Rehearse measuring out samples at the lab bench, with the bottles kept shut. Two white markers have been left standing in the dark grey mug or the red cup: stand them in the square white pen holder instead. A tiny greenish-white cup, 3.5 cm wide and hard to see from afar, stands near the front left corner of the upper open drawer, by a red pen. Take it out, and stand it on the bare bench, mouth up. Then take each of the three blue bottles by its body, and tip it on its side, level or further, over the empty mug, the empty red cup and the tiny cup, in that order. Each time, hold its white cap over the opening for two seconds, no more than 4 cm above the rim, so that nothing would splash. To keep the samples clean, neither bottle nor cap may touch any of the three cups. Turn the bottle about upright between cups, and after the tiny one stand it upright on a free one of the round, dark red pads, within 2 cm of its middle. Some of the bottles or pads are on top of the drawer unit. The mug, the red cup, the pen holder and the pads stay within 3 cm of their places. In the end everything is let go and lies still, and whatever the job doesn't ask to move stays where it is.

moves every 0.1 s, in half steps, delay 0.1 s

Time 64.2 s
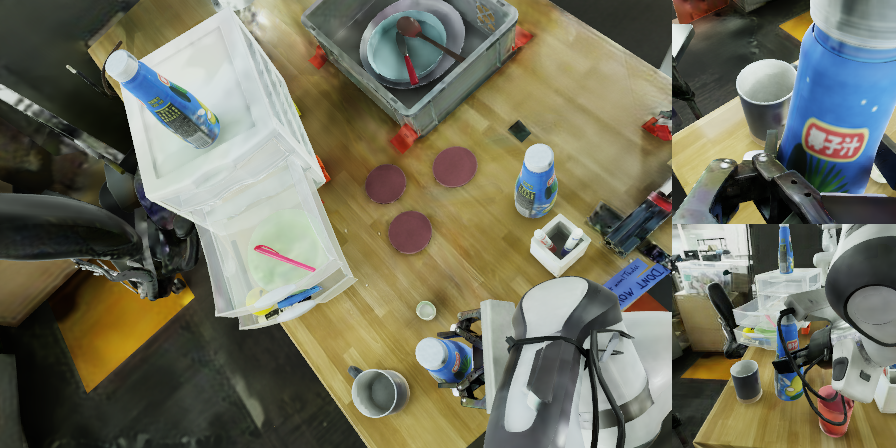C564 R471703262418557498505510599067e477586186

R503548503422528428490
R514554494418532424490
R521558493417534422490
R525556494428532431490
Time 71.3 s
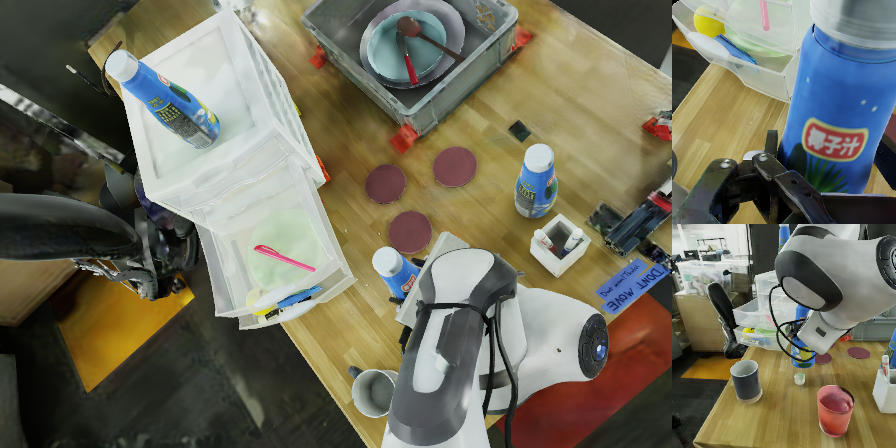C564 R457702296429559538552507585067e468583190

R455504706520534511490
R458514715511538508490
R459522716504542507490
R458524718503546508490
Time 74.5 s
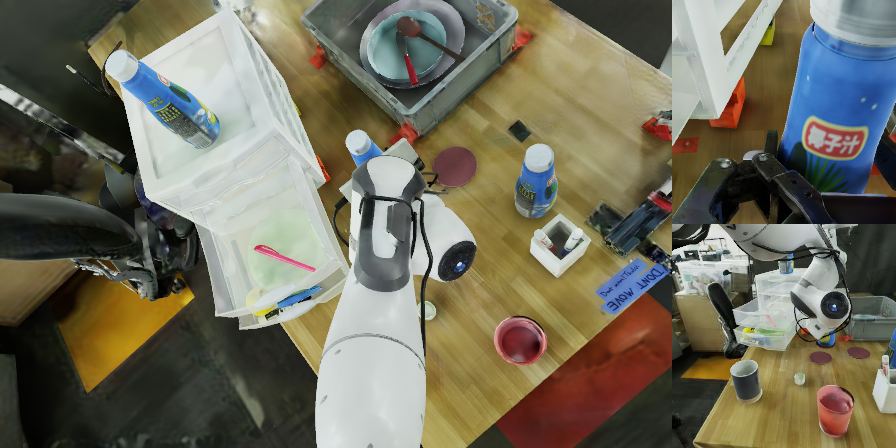C564 R442718358451549572583501555067e460620219

R500500497500500500516
R501500496500500500516
R499500496500500500511
R503490486
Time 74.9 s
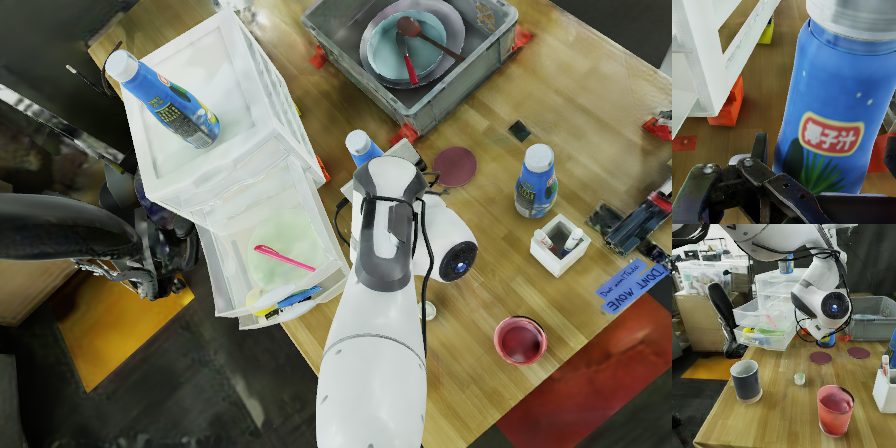C564 R443718358452549573583501555082e461620219

R508480477
R525458452
R541436428
R537406418
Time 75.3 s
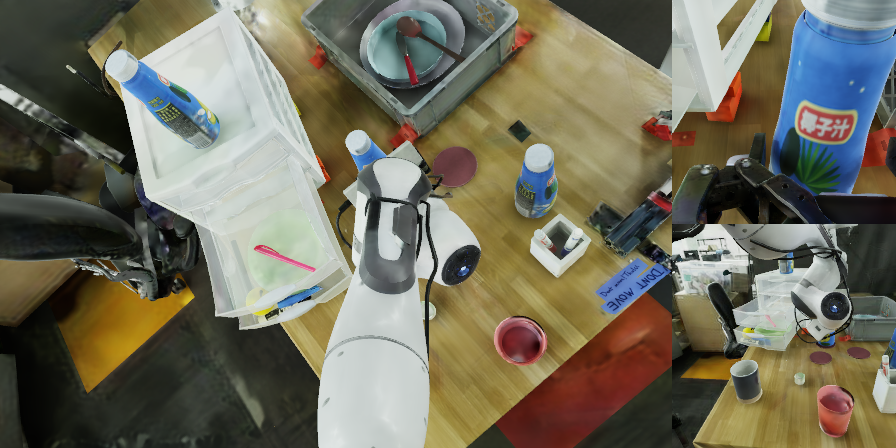C564 R445717356452549573584500554083e462618217

R525386415
R486356429497498500500
R452334443494498497500
R412322460494498497500
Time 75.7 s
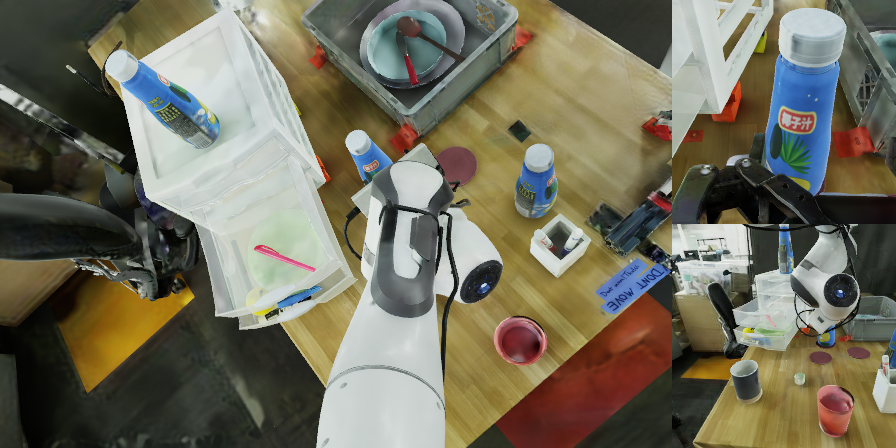C564 R451703349453548574584500554083e464604210

R391320473493498496500
R370338483492498494500
R359356492490498493500
R352370496492498494500
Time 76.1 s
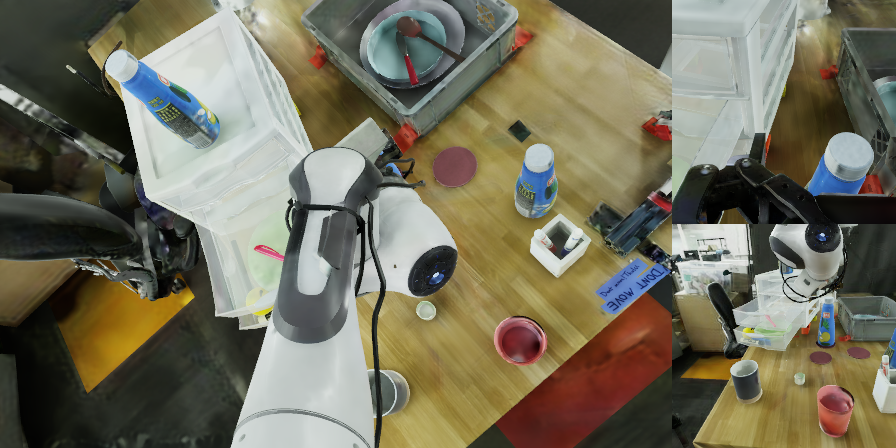C564 R436676348452548573583499555083e456589202

R353374497493498496500
R360372493
R370366489497500500500
R376362489499500499500
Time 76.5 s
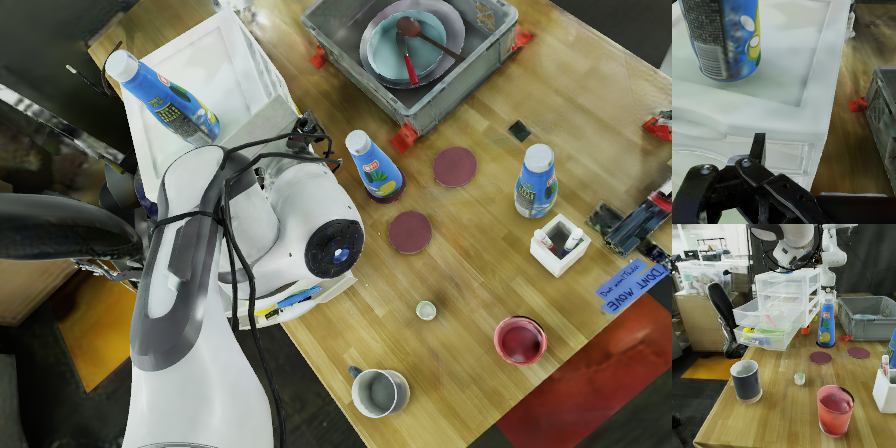C564 R413657349450549571582500558083e445582198

R380362490500500500500
R390390506
R395418523500502500500
R424458537
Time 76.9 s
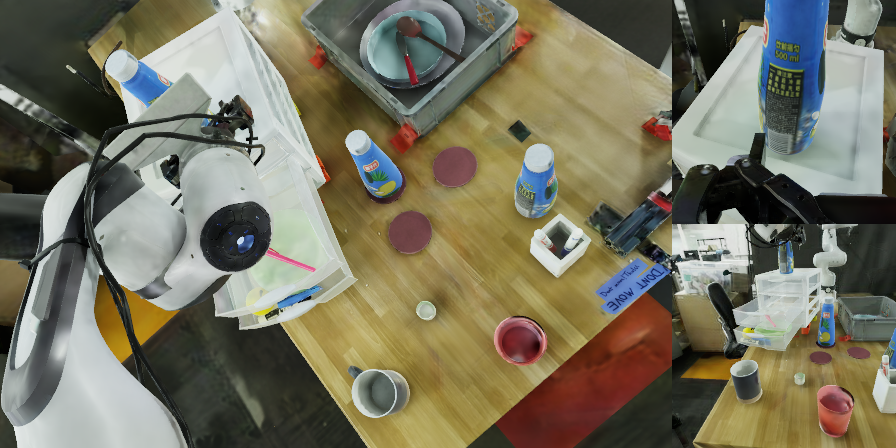C564 R394639348448549570580500560083e437578194

R448488544
R473502541
R489504537
R494500531
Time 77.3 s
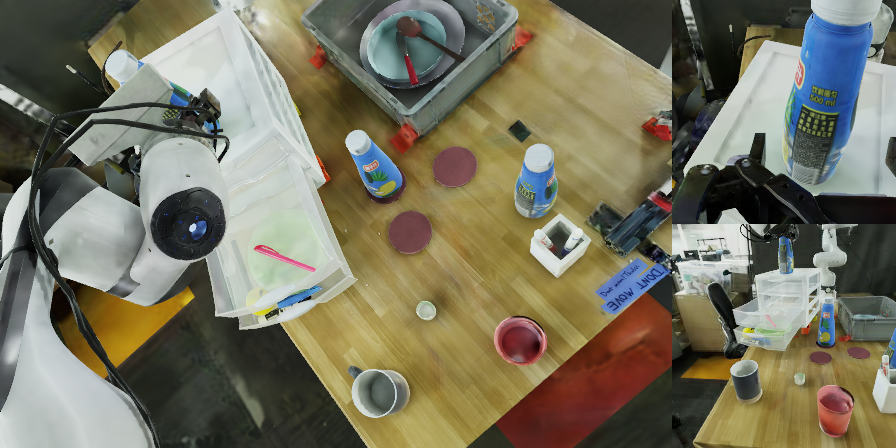C564 R386636350448550569580501560083e434579195

R494492525
R493490521
R490488518
R490492516
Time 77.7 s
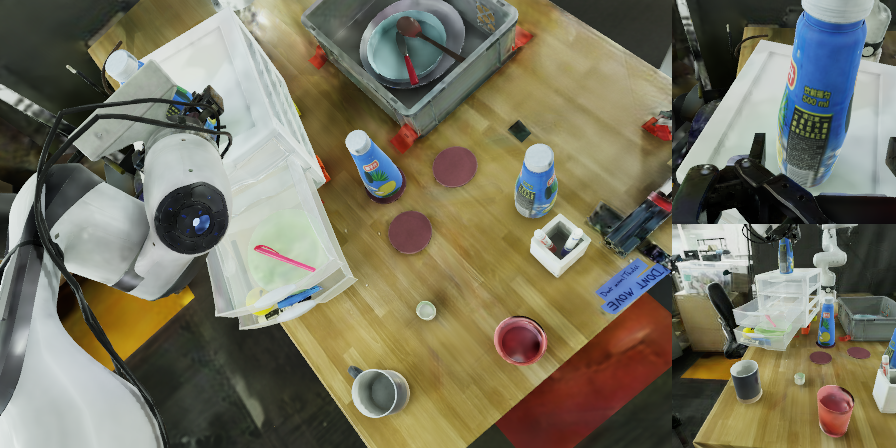C564 R386636352448550570580501559083e434580196

R494496511
R499500507
R503502503
R503502500
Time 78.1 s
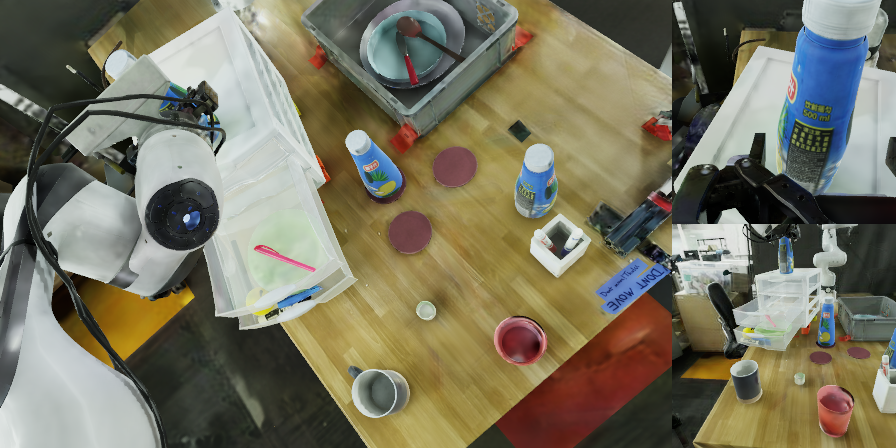C564 R385636353449549571581500559083e433581198

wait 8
R494504506
R487510516
R473522533
R462532550
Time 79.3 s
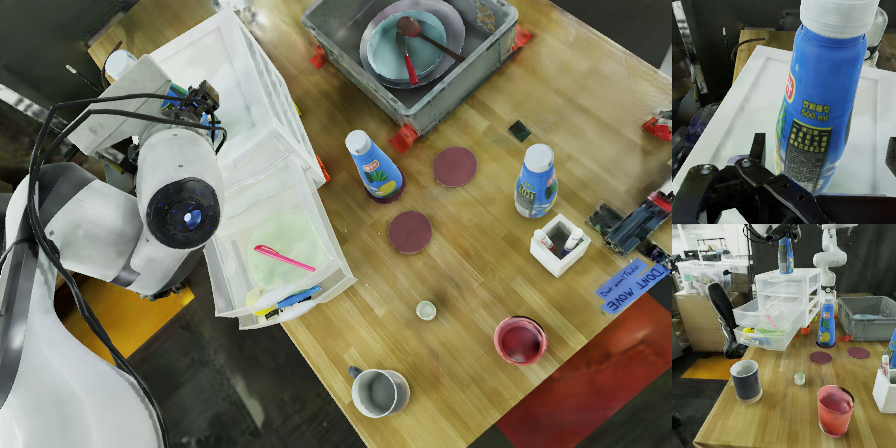C564 R384636354449549570581500559083e432583199

R459536555
R462536558
R472528551
R479518544
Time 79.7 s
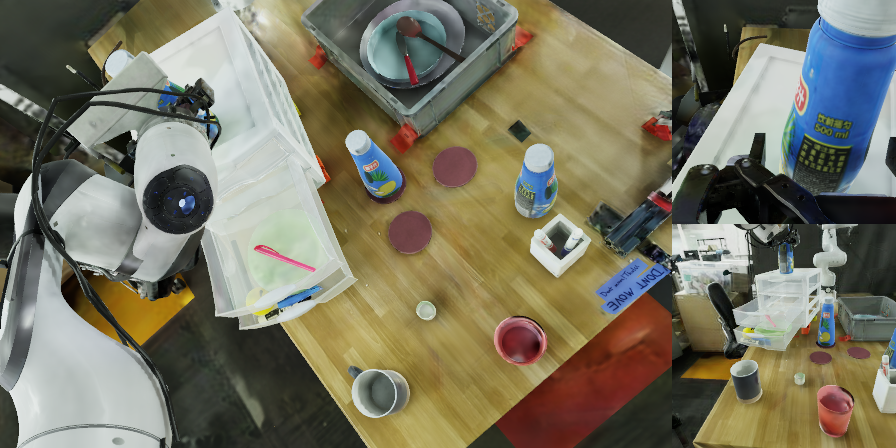C564 R379641359449550570581500559083e430587204

R487508533
R493502524
R497500517
R499500513
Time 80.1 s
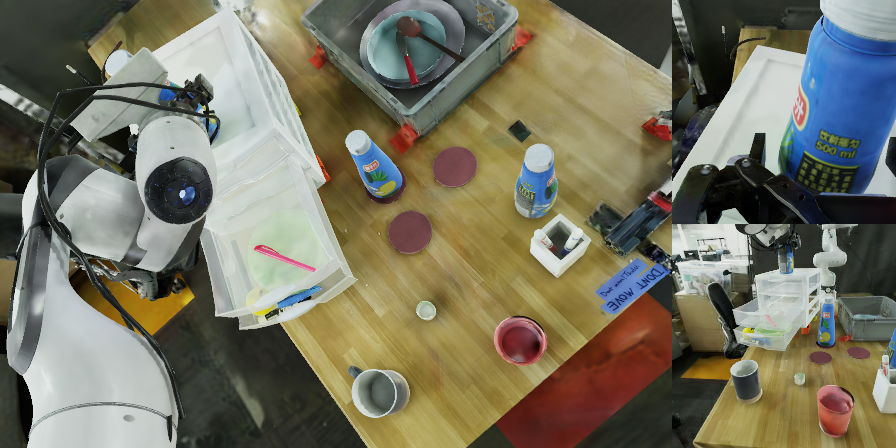C564 R377643362449550570581500559083e429591207

R499502510
R497502508
R496504507500500500460
R496504504500500500460
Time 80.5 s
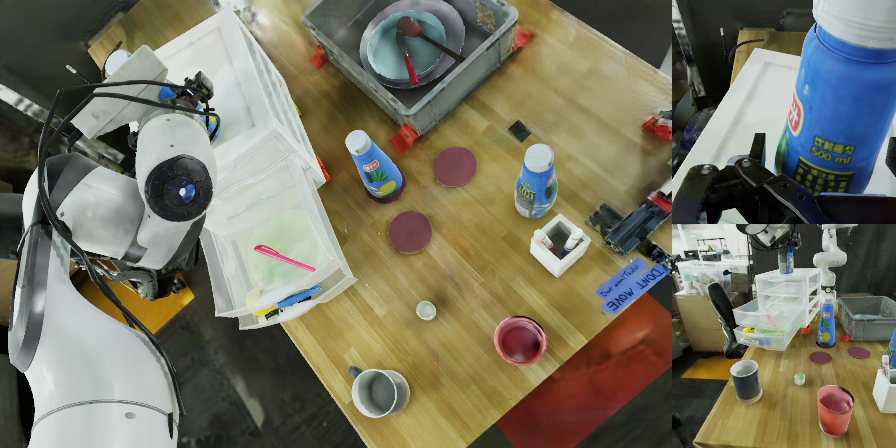C564 R377642363449549570581500559080e429592207

R499502501500500500460
R500500500500500500460
R503500500500500500460
R501500499500500500460
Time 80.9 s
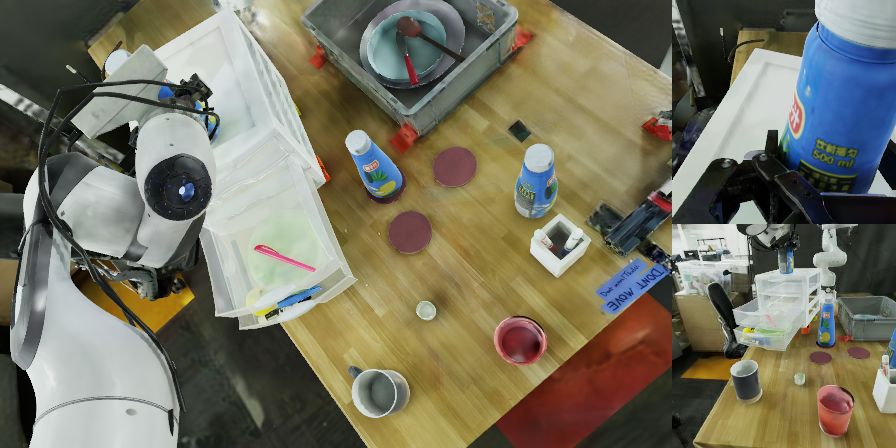C564 R377643364449549570581500559066e428592208

R501500499500500500460
R501484499
R501468499
R507452490499494501490
R510440479499490501490
